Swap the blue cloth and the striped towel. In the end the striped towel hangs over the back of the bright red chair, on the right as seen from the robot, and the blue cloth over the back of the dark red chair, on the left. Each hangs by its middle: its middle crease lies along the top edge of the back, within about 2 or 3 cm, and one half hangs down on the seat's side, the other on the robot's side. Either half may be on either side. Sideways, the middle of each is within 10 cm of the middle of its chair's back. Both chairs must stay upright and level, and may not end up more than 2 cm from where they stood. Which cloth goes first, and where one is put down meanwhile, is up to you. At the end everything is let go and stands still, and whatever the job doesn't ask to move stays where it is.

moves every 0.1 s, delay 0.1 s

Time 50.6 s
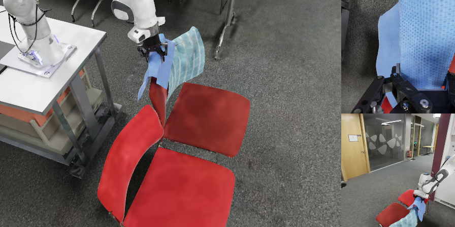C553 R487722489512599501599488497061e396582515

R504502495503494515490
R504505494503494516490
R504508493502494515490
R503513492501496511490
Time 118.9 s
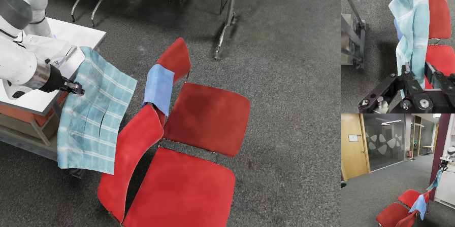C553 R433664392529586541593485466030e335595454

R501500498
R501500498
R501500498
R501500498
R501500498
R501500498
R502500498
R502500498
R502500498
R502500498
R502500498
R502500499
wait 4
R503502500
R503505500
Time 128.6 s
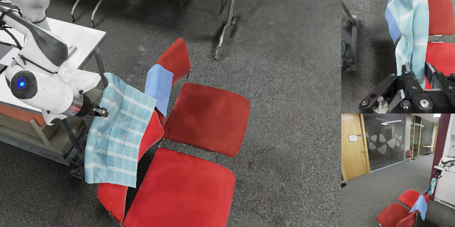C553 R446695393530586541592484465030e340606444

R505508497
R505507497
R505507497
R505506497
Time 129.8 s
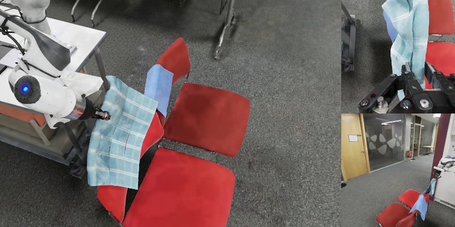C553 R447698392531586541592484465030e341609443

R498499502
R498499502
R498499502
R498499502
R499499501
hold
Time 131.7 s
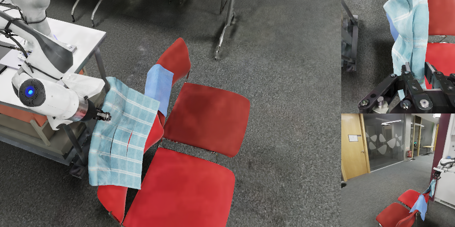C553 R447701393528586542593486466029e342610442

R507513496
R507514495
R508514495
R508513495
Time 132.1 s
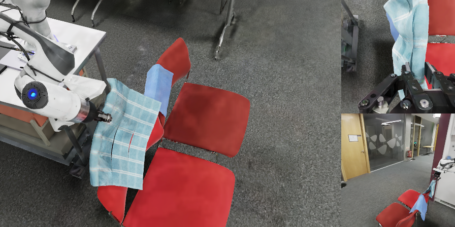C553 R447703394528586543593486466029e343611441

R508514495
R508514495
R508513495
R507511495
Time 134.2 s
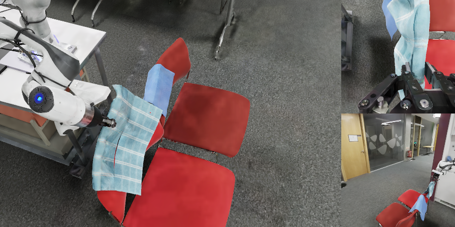C553 R450710392530587539592484465030e344613440

R496509507495501501490
R495508507495501501490
R494507507495501502490
R493507508494500502490
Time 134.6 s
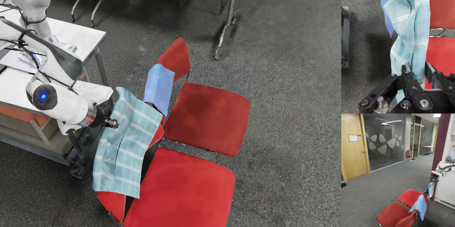C553 R452713393531588535592482465030e343613440

R493507508494500503490
R493506508494500503490
R493506508494501503490
R493507508494501503490
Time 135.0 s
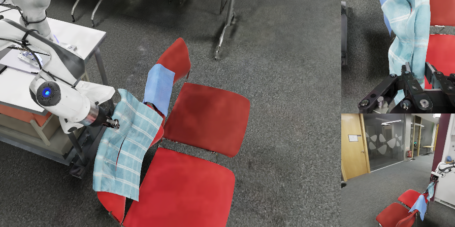C553 R452715393531590532592481465029e343613440

R493507508495501503490
R493507508495501503490
R493508508494501503490
R493507508494501503490
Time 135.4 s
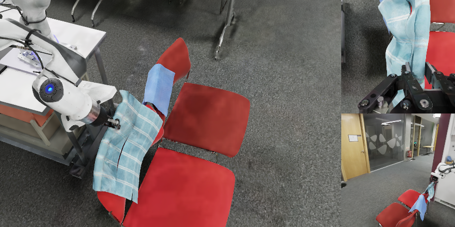C553 R453717394531591528591480465029e344612441

R493506507496501503490
R493504506497501503490
R493502506498501503490
R493502505498501503490
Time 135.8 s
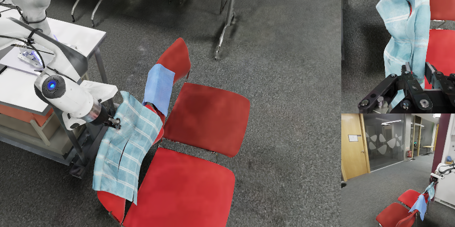C553 R453718395531592525591479465029e344611441

R492502505499500503490
R492501505
R492501505
R493500504
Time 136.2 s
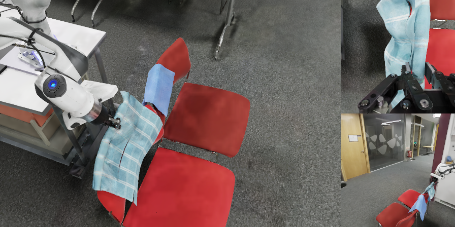C553 R453719395530592524592479466029e344610442

R493500503
R495500501
R497499500
hold
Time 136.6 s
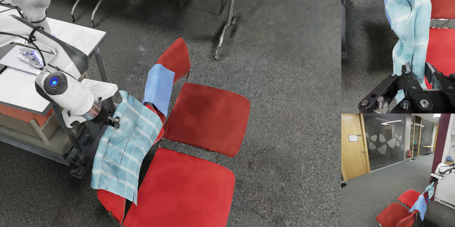C553 R451719396528593523592481466029e345608443

hold
hold
hold
hold
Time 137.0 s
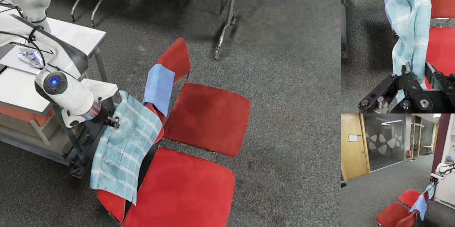C553 R451719396528593523592481466029e345608443

R502502501499500499490
R504504502498499500490
R505505503497499500490
R506507503496498501490
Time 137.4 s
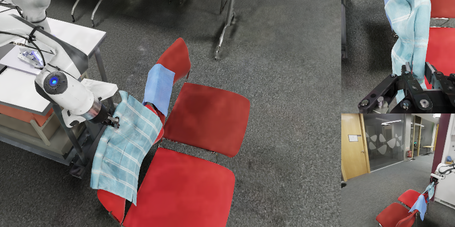C553 R451719396528593523592481466029e345608443

R507509502494498501490
R507509501494499501490
R506509501494499501490
R500500500500500500490
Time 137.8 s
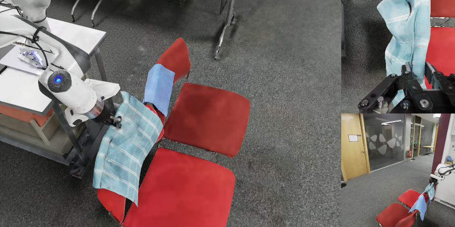C553 R453721397528594521592480467029e346608443

R500500500500500500490
hold
hold
hold
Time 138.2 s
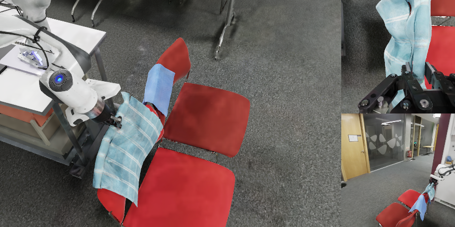C553 R453722397528594520592480467029e346608443

hold
hold
hold
hold
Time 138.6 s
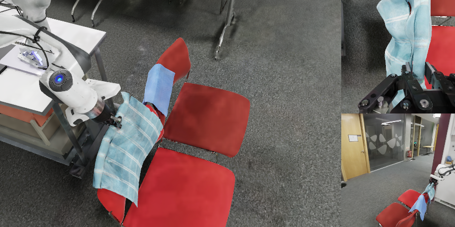C553 R453722397528594520592480467029e346608443

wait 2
R503499499500500500525
R506500498500500500525
R509500497500500500525
R512501496500500500518
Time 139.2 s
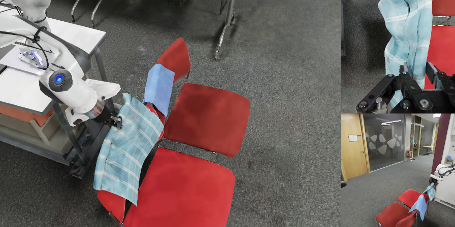C553 R453721397528594520592480467041e346608443

R511502497500500500509
R509503498
R506504499
R504505499
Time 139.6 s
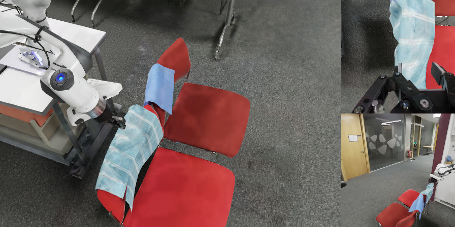C553 R455720396528594519592479467054e347608443

R504505499
R504505499
R504504500
R502503500
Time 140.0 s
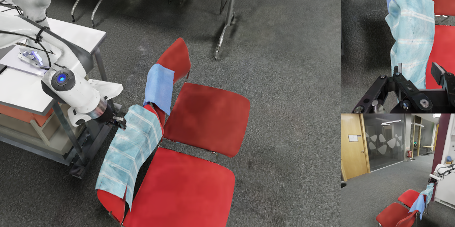C553 R455721396528594519592480467054e348608442

hold
hold
hold
hold
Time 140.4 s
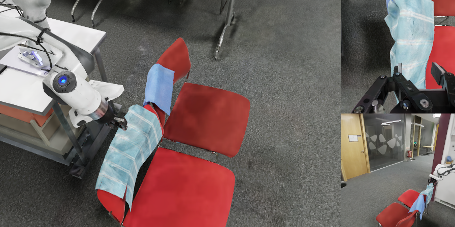C553 R456722396528594520592480466054e348609442

hold
hold
R502505504496503503534
R506511508492508506534
R508516512488511509531
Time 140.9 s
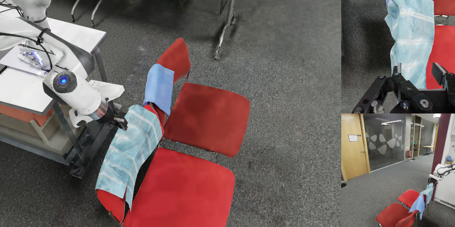C553 R456723396527594519592481465061e350609442

R509518515485513510522
R505516514486511510514
R501511509487508508505
R497507504489505506500
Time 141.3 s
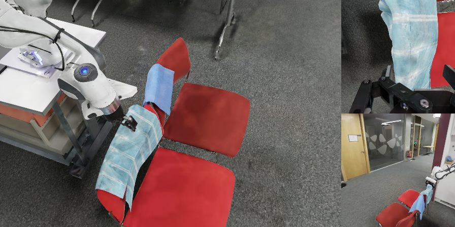C553 R461730401519598507589486457088e359607444

R494503500492503503500
R493503500493502502500
R493503500494501501500
R495505502494501501500
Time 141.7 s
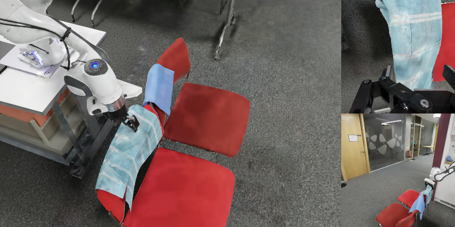C553 R461732401514599500588487455088e364605446

R496506503494501501500
R497506504495500501500
R497503504495500500500
R498499503496500500500
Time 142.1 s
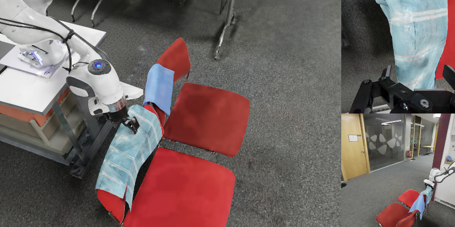C553 R460736401512599497588488455088e367605446

R497497502497500499500
R497496502
R497495502
R497496502
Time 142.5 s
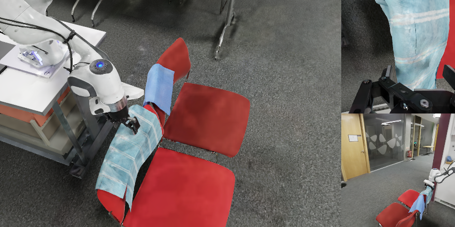C553 R460736401512599496589488455088e367605446

R496496503
R497497503
R498498502
hold
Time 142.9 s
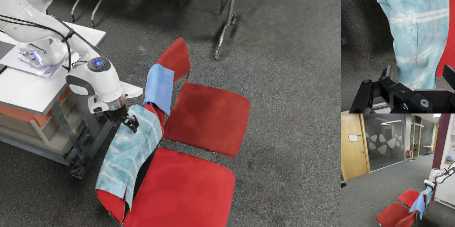C553 R460735401513599494588486455088e367603447

hold
hold
R501502500
R501502500
R502501500
R502501500
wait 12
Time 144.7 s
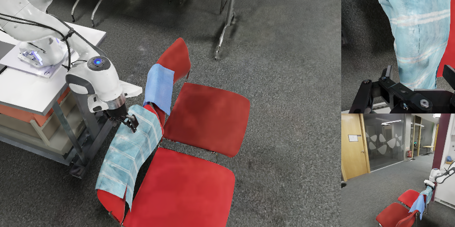C553 R459735402512599494588486455088e367603448

R501503499
R501506499
R501507499
R501509499
R501510498
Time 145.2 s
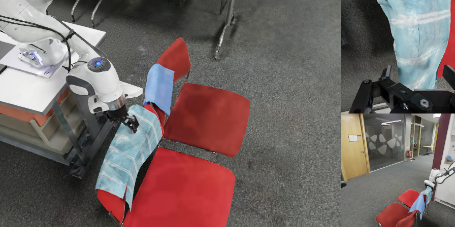C553 R460736402513599495588486455088e367604447

R500510498
R501510497
R502509497
R502508497
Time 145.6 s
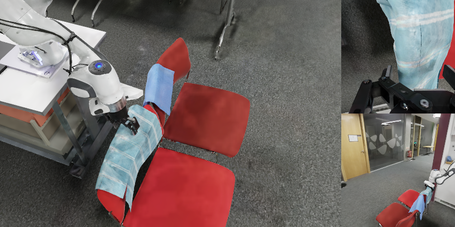C553 R460739402513599495588486455088e368606446

R504506496
R505505495500500501500
R506504494
R506504493500500503500
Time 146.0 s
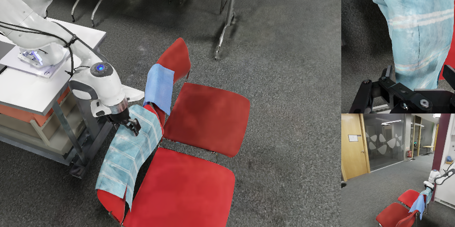C553 R462741401513599495588486455088e369607445

R506504493500500503500
R507503493500500504500
R508503492501500503500
R500500500500500500500
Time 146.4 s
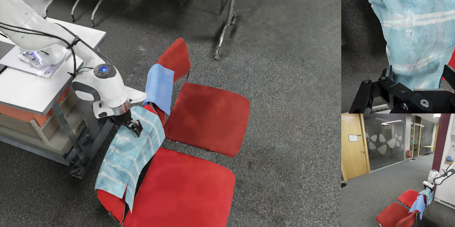C553 R463742401511599495589488455088e371609445

R500500500500500500500
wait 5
R501499499
R503498498
R504497497
R506496496500501500500
R507495495
R509493494
R509493494
R509494494
R509494494
R509494494
R509494494
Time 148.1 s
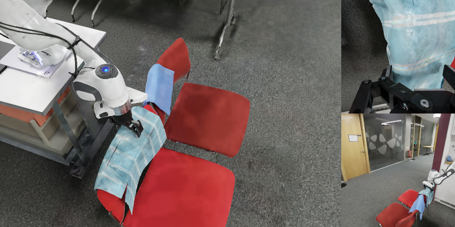C553 R463742401511599495589488456088e371609445

R509494494
R509494494
R500500500
hold
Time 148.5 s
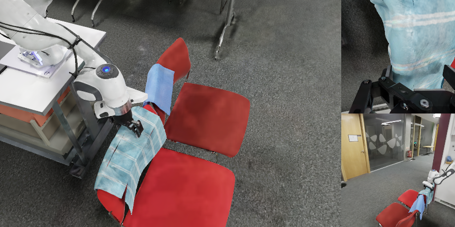C553 R463742401510599495589489455088e371609445

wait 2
R496493503
R492485505
R493467508499501498500
R495449512
R501441523499498499476
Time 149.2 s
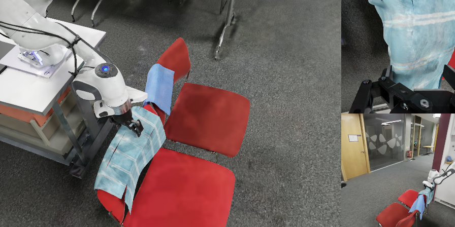C553 R464739401512599495588487455088e371607446

R504442535499494500476
R506460547500488503479
R505477553501484505488
R502491550501484505500
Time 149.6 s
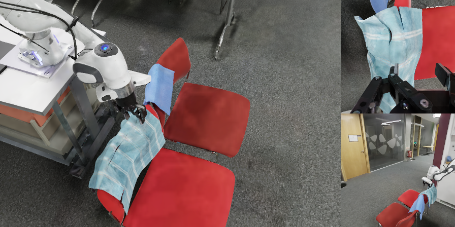C553 R471724407517598493589481459065e369600451

R503497547501483505500
R504499544501483505500
R505498541500483505500
R499498531500487505500
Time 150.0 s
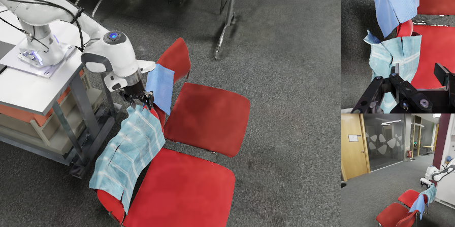C553 R477722420518598496594482472064e371597453

R497499526500488505500
R495500522500489505500
R494500520499490505500
R494501519499491505500
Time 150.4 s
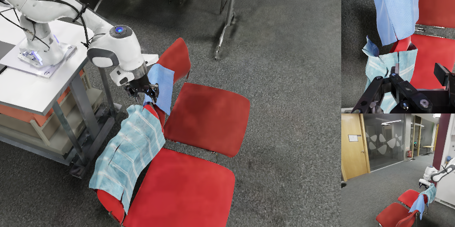C553 R481721427518598498596481480064e373597454

R493501517499491506500
R492501515499492506500
R491501513499492505500
R491501512499493505500
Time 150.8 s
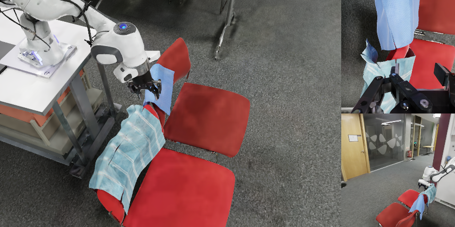C553 R483721432518598499597482485064e374597454

R491501511499493505500
R490501510499493505500
R489502508499494505500
R488502506499495505500
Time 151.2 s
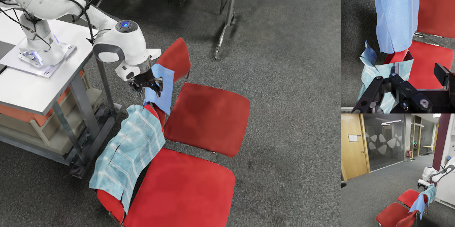C553 R485720434518598499598482488064e375597455

R487502504499495505500
R487502504499495505500
R487502503499496505500
R487502503499496505500
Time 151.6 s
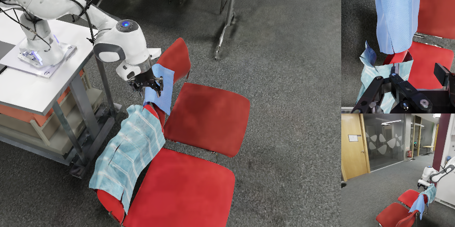C553 R485720434517598499598483489064e375597455

R489501503499497503500
R492500501500498502500
R493500500
R495499499
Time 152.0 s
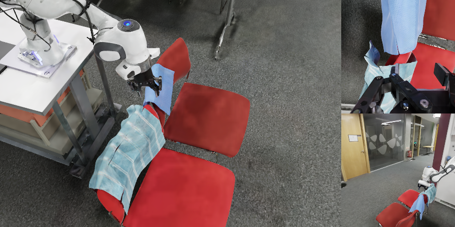C553 R482721435514599499599486492064e374597455

R497499500
hold
hold
hold
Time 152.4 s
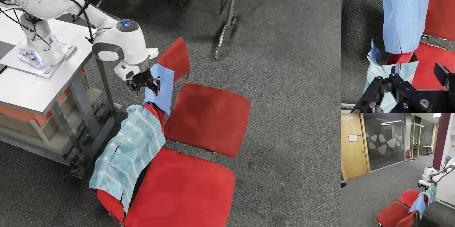C553 R481721435514599499599486492064e374597455

hold
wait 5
R501505500500500502460
R501509499500500505460
R501513499501500507460
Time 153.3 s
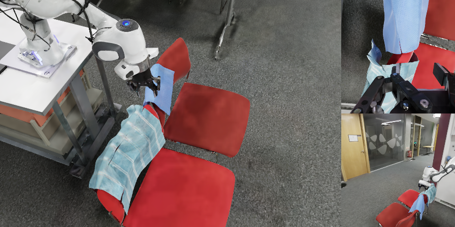C553 R481721435513599499599487492056e374597455

R504515498501500508460
R507516497501501508460
R509518497502501508467
R510516498502501506476
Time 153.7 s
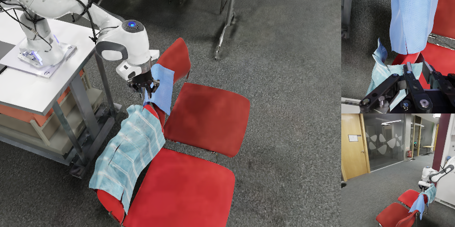C553 R479723435505600498600495493020e376597455

R510516498502502504485
R510516498502502503494
R508516498502502502500
R508516498502502502500
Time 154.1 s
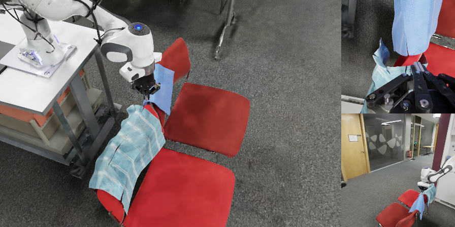C553 R480726435501600499600499494000e379600455

R508517498
R508516498
R508514498
R508511498
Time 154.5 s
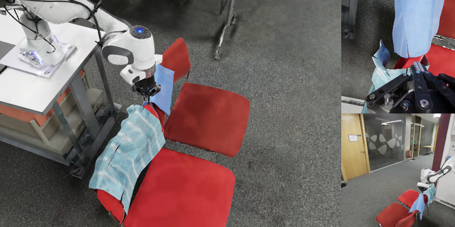C553 R480728435500600500600500493000e380601454

R508509497
R508508497
R507507498
R505506499
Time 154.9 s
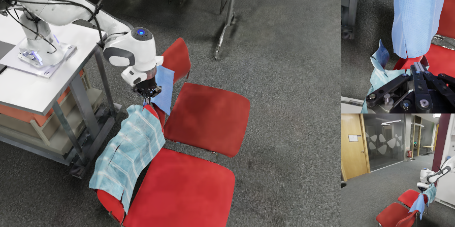C553 R481730435500600500600500493000e381603453

R503504499
hold
hold
R499498500
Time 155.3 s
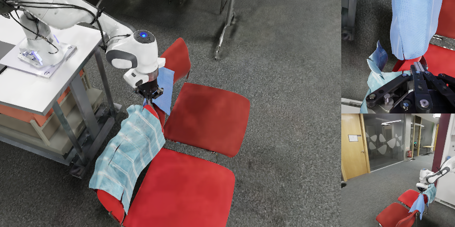C553 R482731435500600501600500492000e383605452

R499498500
R498498501
R498498501
R498498501
R498498501
R498498501
R498498501
R498498501
R498498501
R498498501
R498499501
R499499501
